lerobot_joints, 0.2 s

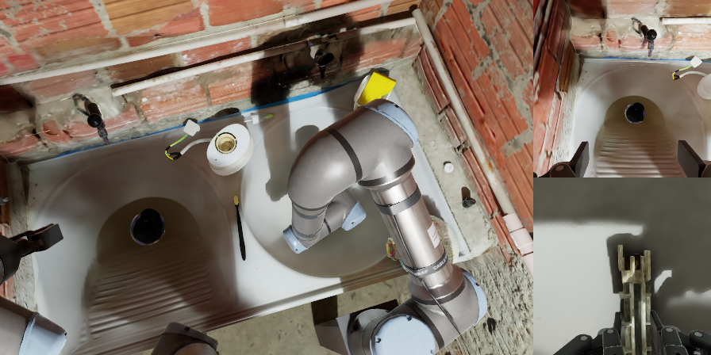R joints -73 -147 -128 3 88 -9, 431 -290 -213, -3 -4 -100, 43 -90 3, 31. L joints -43 -54 -111 -87 70 42, 372 335 454, 45 -2 -89, 1 -100 2, 88. Camera 118 -20 1201, 30 -9 -95, -28 -96 0
{"right_j1.pos": -73.3, "right_j2.pos": -147.0, "right_j3.pos": -128.5, "right_j4.pos": 3.0, "right_j5.pos": 88.2, "right_j6.pos": -9.1, "right_grip.pos": 36, "left_j1.pos": -43.5, "left_j2.pos": -53.7, "left_j3.pos": -111.2, "left_j4.pos": -86.7, "left_j5.pos": 70.3, "left_j6.pos": 42.3, "left_grip.pos": 100}

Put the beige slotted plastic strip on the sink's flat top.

{"right_j1.pos": -73.3, "right_j2.pos": -143.1, "right_j3.pos": -130.0, "right_j4.pos": 0.7, "right_j5.pos": 88.2, "right_j6.pos": -9.1, "right_grip.pos": 0, "left_j1.pos": -43.5, "left_j2.pos": -53.7, "left_j3.pos": -111.2, "left_j4.pos": -86.7, "left_j5.pos": 70.3, "left_j6.pos": 42.3, "left_grip.pos": 100}
